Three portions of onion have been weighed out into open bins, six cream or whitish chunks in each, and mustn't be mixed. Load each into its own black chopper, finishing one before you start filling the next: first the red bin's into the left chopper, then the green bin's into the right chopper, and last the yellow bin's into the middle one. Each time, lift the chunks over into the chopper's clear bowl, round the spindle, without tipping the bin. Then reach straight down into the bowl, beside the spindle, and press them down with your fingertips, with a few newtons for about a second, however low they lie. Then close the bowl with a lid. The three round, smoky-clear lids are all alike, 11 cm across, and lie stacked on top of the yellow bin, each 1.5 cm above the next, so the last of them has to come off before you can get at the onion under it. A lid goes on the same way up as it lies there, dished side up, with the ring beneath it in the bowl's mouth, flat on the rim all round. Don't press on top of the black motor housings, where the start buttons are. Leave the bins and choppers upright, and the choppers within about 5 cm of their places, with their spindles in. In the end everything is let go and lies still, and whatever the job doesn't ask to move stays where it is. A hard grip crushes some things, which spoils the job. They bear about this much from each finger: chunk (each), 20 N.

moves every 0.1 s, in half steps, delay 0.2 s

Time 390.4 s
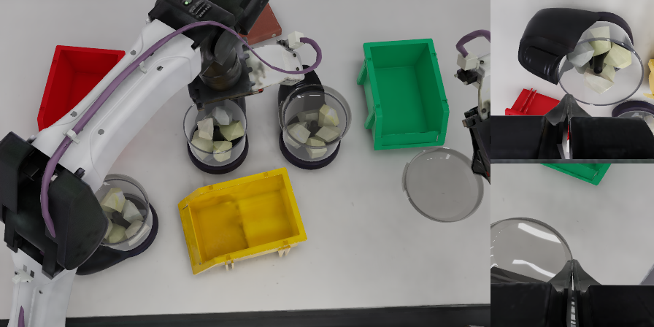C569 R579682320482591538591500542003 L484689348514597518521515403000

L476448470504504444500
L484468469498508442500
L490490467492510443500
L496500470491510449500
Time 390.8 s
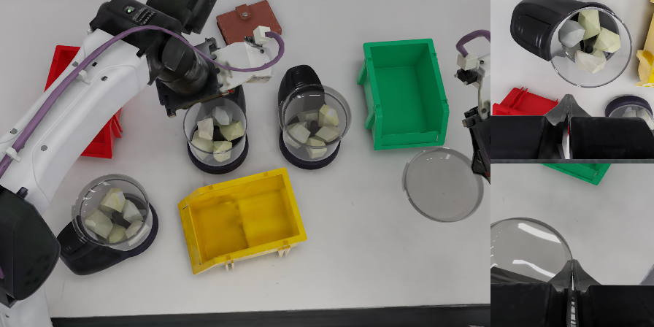C569 R579682320482591538591500542003 L477684344531593518525510404000

L502502472493510457500
L509492479496508468500
L513482485502508476500
L513478487503506482500
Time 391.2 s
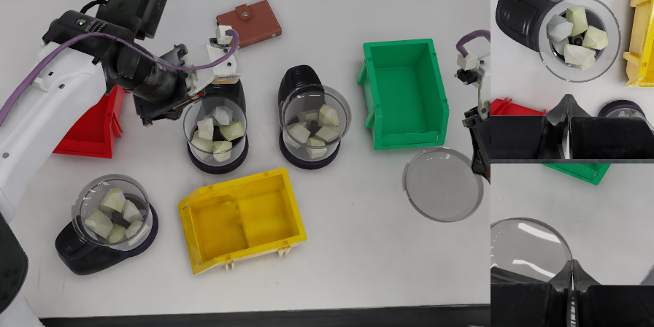C569 R579682320482591538591500542003 L474687341549586512525500403000

L507480486501504486500
L503484484501502490500
L501486484501502492500
L499486486500500494500
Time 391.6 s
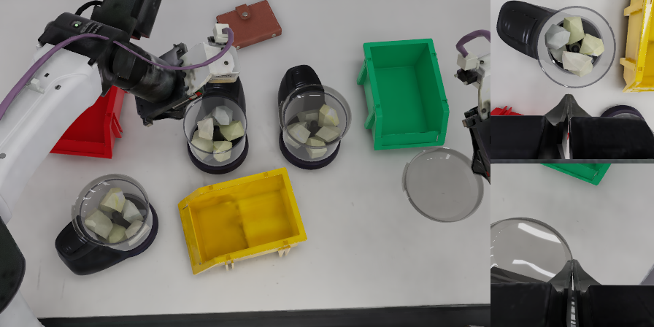C569 R579682320482591538591500542003 L476686341554584512522499403000

L501490492
L500496496
L500506498
L498508498
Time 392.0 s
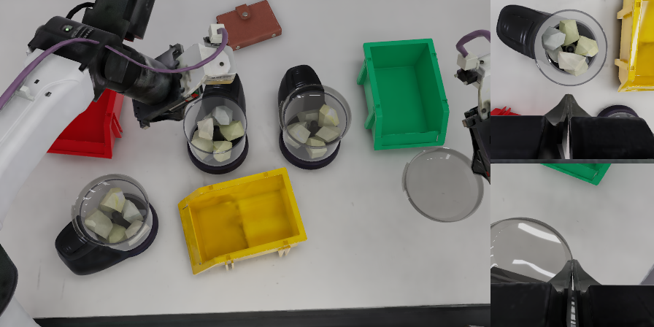C569 R579682320482591538591500542003 L476683339557581513522500402000

L498506500
L500504502
L500504502
L500504502
L500504502
L500504502
L500504502
L506508502497500508500
L514514501497500518500
L524522504494500534500
L532524506493500546500
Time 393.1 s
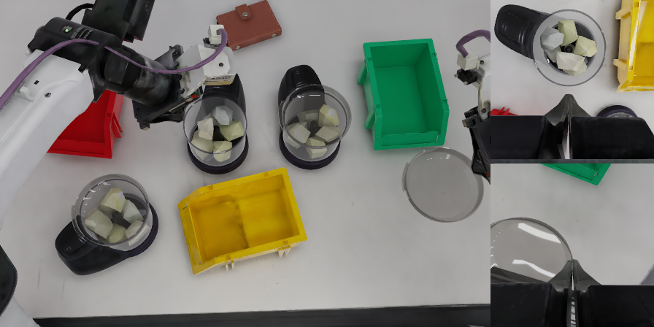C569 R579682320482591538591500542003 L476684339556582512522499403000

L536522504495502554500
L524524500492500558500
L510524495492496560500
L504524494492494558500
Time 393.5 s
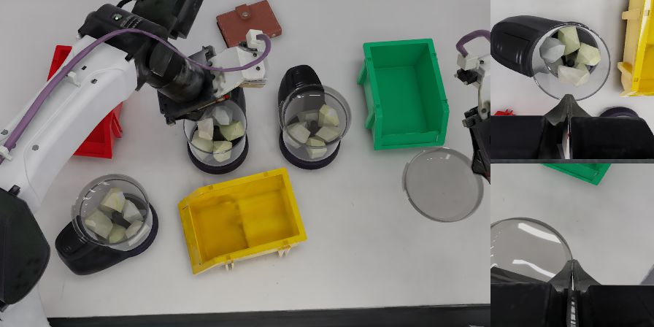C569 R579682320482591538591500542003 L483688341542590509520500402000

L495528490491496550500
L489530487491496540500
L483528487490498529500
L483522489493498522500
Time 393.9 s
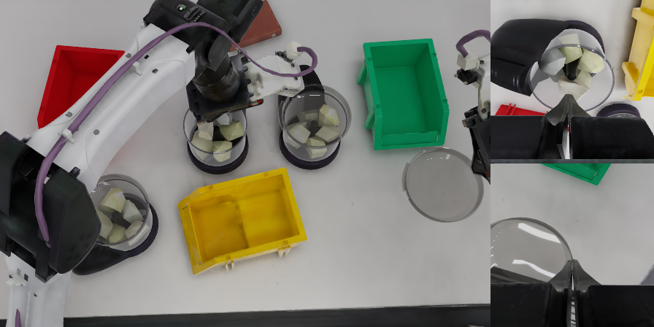C569 R579682320482591538591500542003 L487693342521598506520501402000

L490514493495500516500
L494516494495502514500
L494518494495502514500
L496522494493502514500
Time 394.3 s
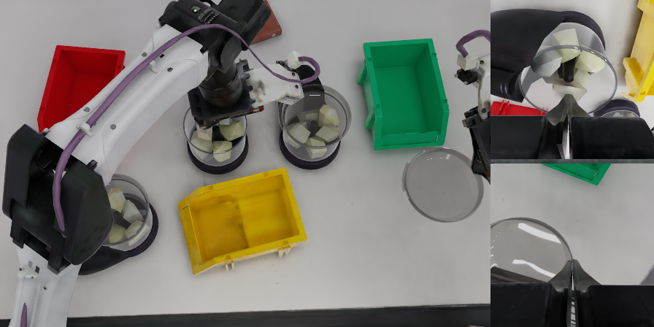C569 R579682320482591538591500542003 L485696341514599502522499402000

L495520492495502512500
L497520490493502512500
L495518490493502512500
L495518488493502512500
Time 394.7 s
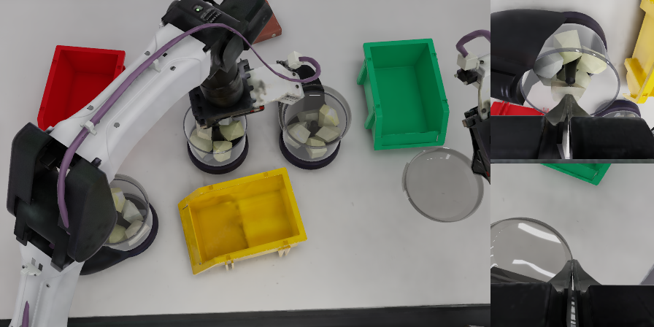C569 R579682320482591538591500542003 L485697341513599502522499402000

L495518488495502512500
L495518488495502512500
L495518488493502512500
L495516490493502510500
L493516490491500507500
L493514488494500504500
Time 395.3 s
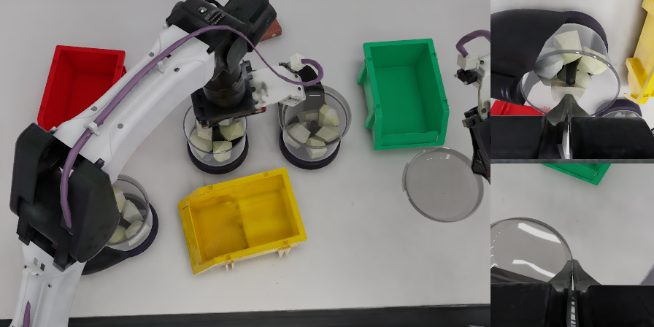C569 R579682320482591538591500542003 L485697341511599503521500402000

L493514490494500504500
L495514490494500504500
L493514488494500504500
L493514490494500504500
L493514490494500502500
L493514490494500504500
L495514490494500504500
L493514490494500504500
L495514492494500502500
L495514492
L495500492498500500500
L495486490500500498500
R482500507 L495454490506500494500
R465500512 L493420490513500489500
R424500527 L477364478523490481500
R395498541500506502498 L462310471534480474500
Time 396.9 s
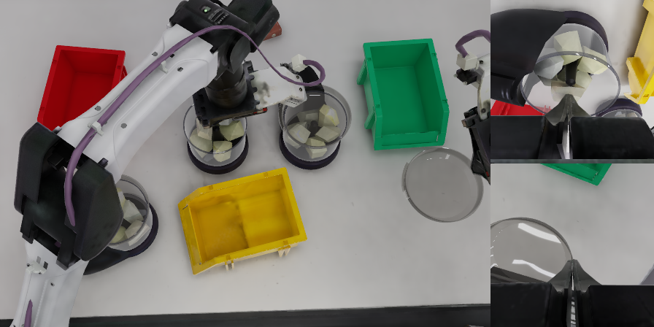C569 R578682320482591538590500543003 L485697341510600502521500402000

R372494558504510502498 L440320462540460469540
R365488567508516503498 L425356457542446467540
R363486571510520503498 L397418447538428466531
R363486571512522505498 L390458459538416466500
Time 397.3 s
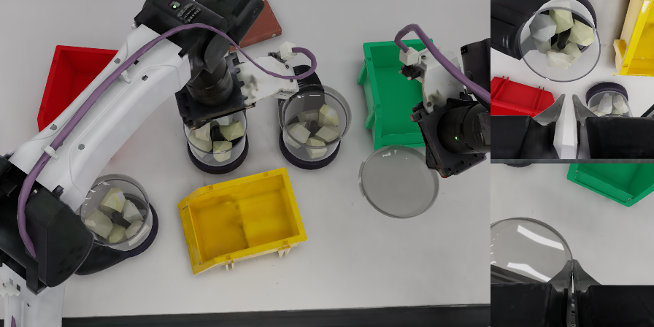C569 R561683323480592534588502548003 L480681334515598510529505405024

R361488571512522505498 L388470465543404461500
R361488571512522505498 L388462467551398455500
R359488571512522505498 L390454469557398454500
R357488571512522507498 L390452469559400454500
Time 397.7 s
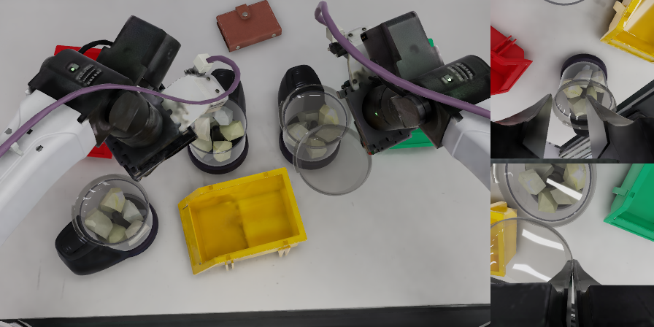C569 R538683331480591535589502546003 L460681319515596522564508423040

R359490567512520507498 L409466484549414461500
R362492561510518507498 L420484493538426468500
R380502550508518503498 L447488509529446478500
R399512540504516500498 L465486514525462484500
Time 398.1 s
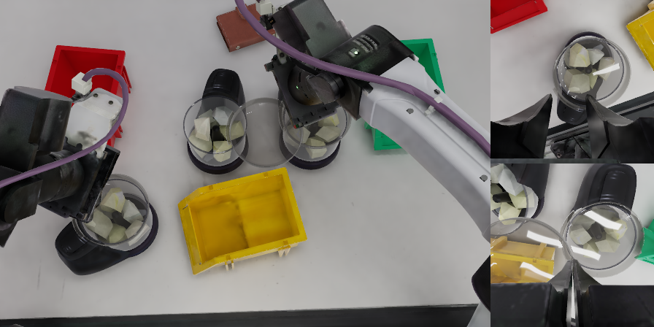C569 R514683341479589540591503542003 L441680308514589544593505462040

R444524524500514496498 L484474523527478488500
R477528515497512492498 L492466528529486490500
R502520506497510492498 L496464530526492494500
R508504507500510494498 L498466530526494496500
